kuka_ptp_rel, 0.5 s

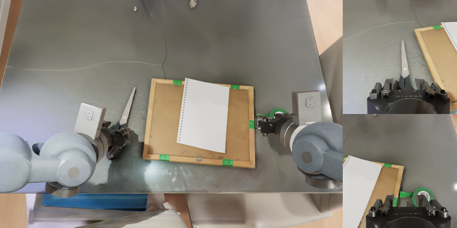R joints 48 58 -102 104 128 -11 32, 567 -62 67, 53 24 -82, 42 -91 1, 44. L joints 146 16 -83 -128 -113 4 -52, 434 276 23, 59 2 -81, 4 -100 0, 47. Camera 133 52 867, 41 12 -91, 34 -94 3

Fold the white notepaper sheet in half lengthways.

R: PTP_REL {A1 -2.27, A2 2.41, A3 3.02, A4 3.32, A5 3.25, A6 5.93, A7 8.95}
R: GRIP(27.9)
L: PTP_REL {A1 -0.05, A2 0.06, A3 -0.06, A4 0.04, A5 -0.13, A6 0.14, A7 -0.02}
L: GRIP(49.2)
